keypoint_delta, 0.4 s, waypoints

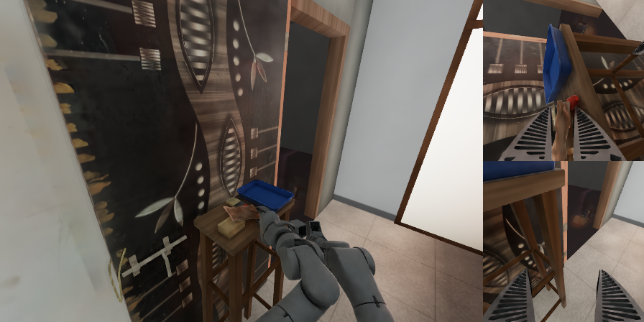R 251 644 645, -2 64 77, 100 2 0, 119. L 71 481 637, -21 32 92, 6 95 -32, 40. Base. Camera 266, 0 37 93, 100 0 0

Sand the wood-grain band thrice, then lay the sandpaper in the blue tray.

R500500500505500500496500500 L499501500499505499498496502
